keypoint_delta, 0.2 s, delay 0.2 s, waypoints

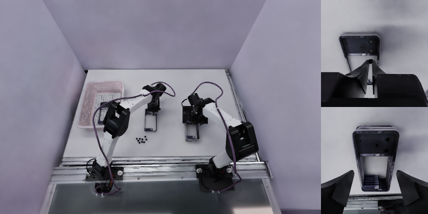R 203 888 430, 1 97 26, 100 0 -4, 91. L -39 923 525, 0 97 25, 100 0 1, 9. Camera 961, 0 85 52, 100 -1 0

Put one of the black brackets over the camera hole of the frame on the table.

R499500500497500501506499501 L500500532492500499510500499
